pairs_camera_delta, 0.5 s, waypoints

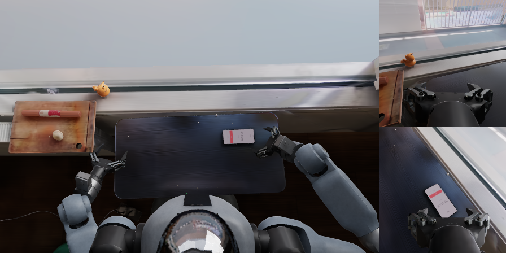R 289 52 1111, -36 -18 91, 53 -85 4, 97. L -306 86 1066, 24 -63 74, 96 27 -8, 103. Camera 1225, -1 -22 -98

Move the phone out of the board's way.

R: position x=-37 y=-12 z=+33 rotation rx=-8.7 ry=+6.2 rz=-23.8 grip=-1
